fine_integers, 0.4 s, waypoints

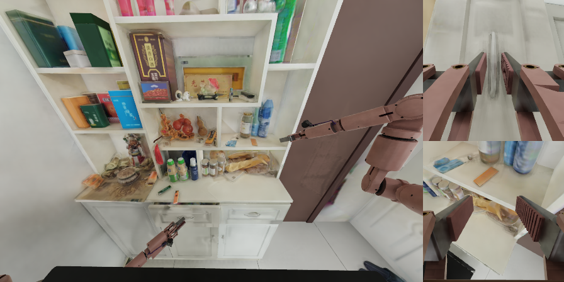R 573 -361 349, 68 39 -62, 49 -87 -1, 54. L 427 181 -119, 76 -64 -10, -13 0 -99, 19. Base. Camera 49 -1 623, 88 2 -48, 1 -100 -1
57332,-36055,34879,-25479,-6680,-12398,5410,42670,18062,-11861,-9228,17930,-16826,1852,0,0,0

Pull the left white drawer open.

57705,-35698,34442,-25809,-6338,-12218,5314,42312,18146,-11799,-9190,17916,-16840,0,10,3,-19
